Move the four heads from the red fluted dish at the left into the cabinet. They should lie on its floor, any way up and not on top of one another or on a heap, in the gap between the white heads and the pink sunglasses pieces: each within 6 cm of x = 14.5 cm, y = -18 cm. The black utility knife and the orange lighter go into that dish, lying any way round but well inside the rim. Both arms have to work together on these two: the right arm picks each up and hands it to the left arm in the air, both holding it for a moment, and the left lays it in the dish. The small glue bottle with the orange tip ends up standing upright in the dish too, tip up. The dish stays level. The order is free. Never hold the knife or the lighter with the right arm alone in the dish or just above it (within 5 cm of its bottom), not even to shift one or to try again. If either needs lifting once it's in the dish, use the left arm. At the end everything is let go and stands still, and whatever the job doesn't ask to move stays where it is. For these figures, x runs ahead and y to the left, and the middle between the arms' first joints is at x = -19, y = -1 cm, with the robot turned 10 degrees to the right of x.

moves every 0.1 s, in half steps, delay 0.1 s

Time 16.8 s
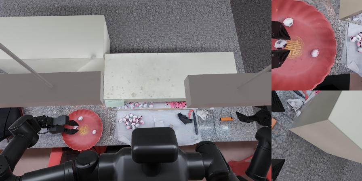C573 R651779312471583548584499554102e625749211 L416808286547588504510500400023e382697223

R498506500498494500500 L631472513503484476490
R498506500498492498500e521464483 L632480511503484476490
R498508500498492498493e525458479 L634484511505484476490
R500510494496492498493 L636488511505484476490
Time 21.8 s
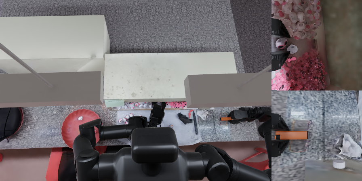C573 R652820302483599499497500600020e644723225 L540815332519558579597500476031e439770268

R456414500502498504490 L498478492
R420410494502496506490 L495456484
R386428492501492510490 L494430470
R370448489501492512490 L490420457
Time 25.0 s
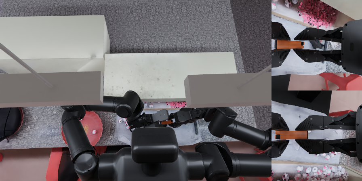C573 R550786291455589490478500598029e647715247 L541782290552585511522500402021e429734299

R532460506500500500508
R524470507500498500500 L470504498500498498490
R510488505500496498500 L440508497
R510496499500490496495 L400514497502496494490
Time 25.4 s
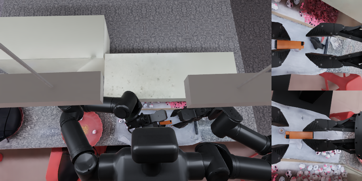C573 R554781293456589489476500597043e647718242 L536783289552584512522500403021e420734292

R512494499500488494495 L378516493502494492490
R514494501502486492500 L360520488500492494490
R514492501502482492500 L364518489502494492490
R516494501503478490500 L364520489502494492490
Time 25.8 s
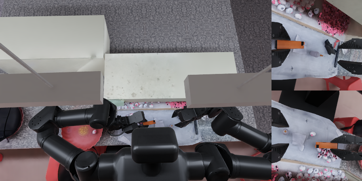C573 R556779292461591486466500594039e648715245 L510787290557580516526501404020e395726267

R518496501505476490500 L363522480500494494490
R516498501505474488500 L361526480498494496490
R514500499505472488500e500464532 L359530482496492496490
R516502499507468486500 L356534492498490494490
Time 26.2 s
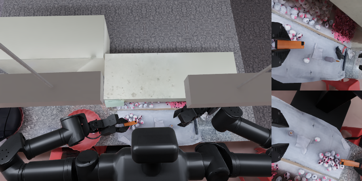C573 R559779292469594484451499587039e648710249 L486789288561577519528501404020e381705236

R516504499507466486500 L354534494498488494490
R518504497509464486500 L352536498498486496490e515458447
R520504497511464489500e497482518 L352536502500488496490e510484462
R522512495511462489493 L353532508502488494490
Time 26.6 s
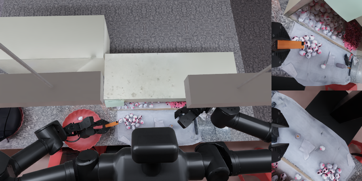C573 R562779292482597484431499572039e648705254 L459794287564573523534500406020e384690222

R526518497511460489493 L353532510502486494490
R534526498511458489494 L351532510502486494490
R542532498513456491500 L353534508502488494490
R552544499512456493500 L375550507502490496490
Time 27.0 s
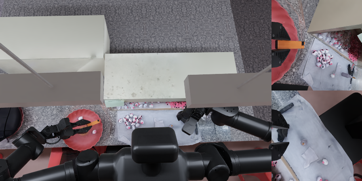C573 R569783293495600492410499543032e648706253 L428800290567567531542499409020e383695222

R558554499510458495500 L399566507502490498490
R568568500508460496492 L448576503
R574576502508460498492 L480580499
R578582502506466498494 L500560498
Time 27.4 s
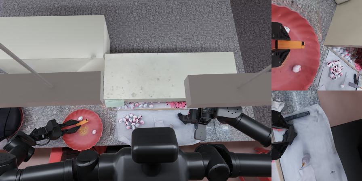C573 R580794294499600500401499516028e648711247 L416811291567566535546500411020e381705228

R578584502504472498500e497522478 L498542496
R562568499502480500500e499518488 L496520498500500502514
R546550503500486500500 L498508498500500500509
R524524501500492500500 L498502498500500500507
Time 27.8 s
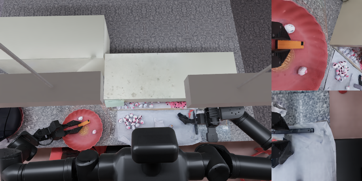C573 R595810295499600504400499495025e648714243 L416818291567566535546500411027e381710233

R508508498 L498504496
L500502498
L500502498
hold
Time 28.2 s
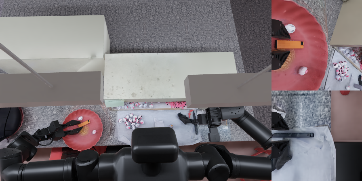C573 R596811295499600503400500494025e648714243 L416818291567566535546500411028e381710232

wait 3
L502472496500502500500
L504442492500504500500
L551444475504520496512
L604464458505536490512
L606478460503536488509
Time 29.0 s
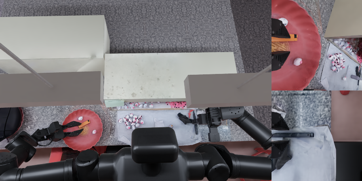C573 R596811295499600503400500494025e648714243 L422811286570565528537500407033e381705228

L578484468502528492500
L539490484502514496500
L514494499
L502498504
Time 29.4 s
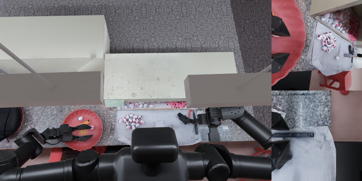C573 R596811295499600503400500494025e648714243 L435808280577562516521499402039e381705229

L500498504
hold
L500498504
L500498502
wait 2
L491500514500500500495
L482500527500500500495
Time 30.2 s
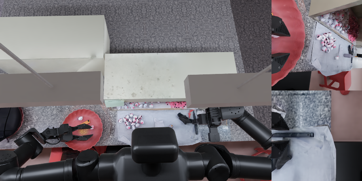C573 R596811295499600503400500494025e648714243 L435808281577561516521499402039e381706230

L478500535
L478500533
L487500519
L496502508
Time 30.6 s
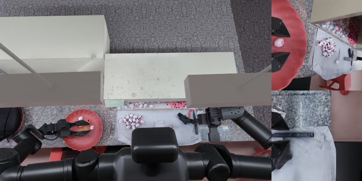C573 R596811295499600503400500494025e648714243 L431808287577561517521500402035e381708232

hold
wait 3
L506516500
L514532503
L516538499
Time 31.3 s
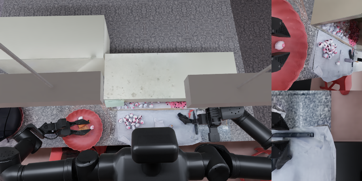C573 R596811295499600503400500494025e648714243 L432810288577561517522500402035e381709233

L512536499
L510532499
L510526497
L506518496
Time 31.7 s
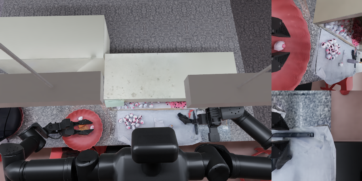C573 R596811295499600503400500494025e648714243 L435816289577561517521500402035e382714236

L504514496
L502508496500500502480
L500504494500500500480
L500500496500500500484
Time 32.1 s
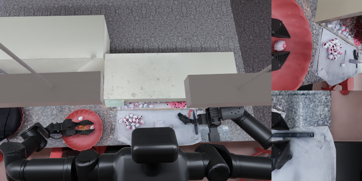C573 R596811295499600503400500494025e648714243 L436818289577561517521501402024e382715237

L498502496498500500491
L500500496498500500491
L500500498500500500491
hold
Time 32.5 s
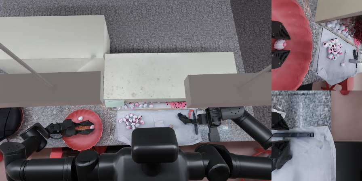C573 R596811295499600503400500494025e648714243 L436818288577561517521500402024e382715237

hold
hold
L508472500500496500490
L516442501500494500490
L553416513502490500490
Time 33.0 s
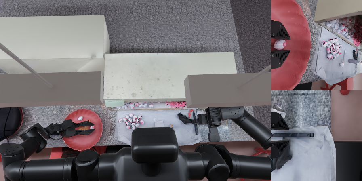C573 R596811295499600503400500494025e648714243 L436813288576562518524499403024e382710234

L589408519502488498490
L627432521502488496490
L641466522502488496490
L649480518502488494490
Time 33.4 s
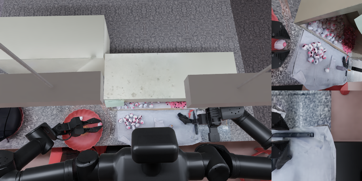C573 R596811295499600503400500494025e648714243 L457802292573562527535500406024e381703228

L647482518502488494490
L647484518502484496490
L647488522502482496490
L649492522500478494490
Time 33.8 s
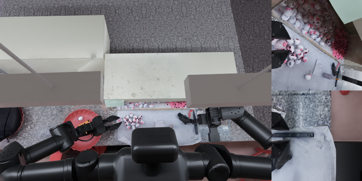C573 R596811295499600503400500494025e648714243 L485801297570561538547501412024e383713237

L645496526502476494490
L645500524502474494490
L641506526500470496490
L638506536498466498490
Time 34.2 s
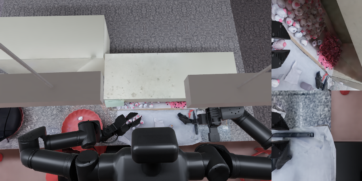C573 R596811295499600503400500494025e648714243 L513802304561559553566500425024e393735255

L632508547498460500490
L627508561496454502490
L620510569494452504490e681602562
L593506563494458502490e654566540
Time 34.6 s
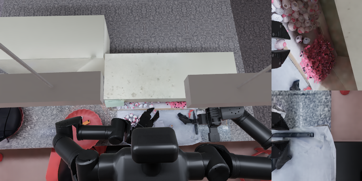C573 R596811295499600503400500494025e648714243 L535804314542562566584500446024e416757270

L567506552494466502490
L530508530496482502490
L511500511
L498502504
